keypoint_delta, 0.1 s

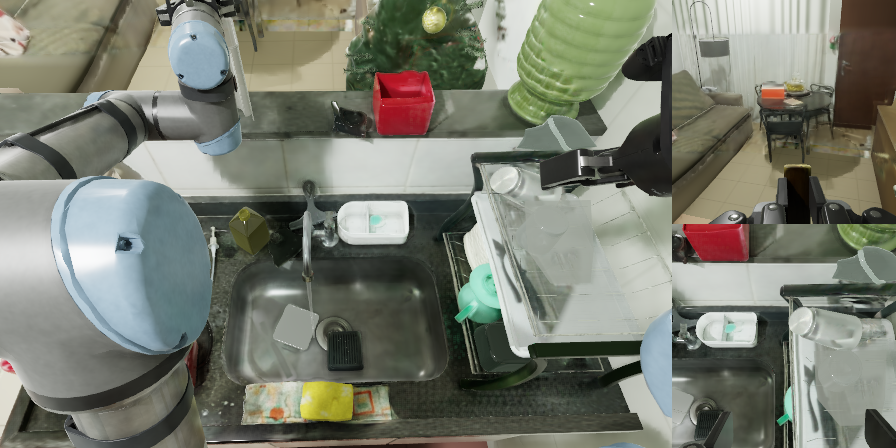R 301 354 299, 1 87 49, 100 -2 2, 88. L -258 371 746, -27 23 94, 96 0 27, 18. Camera 901, 1 84 55, 100 -1 0

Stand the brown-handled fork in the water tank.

L501504500483500495517500505
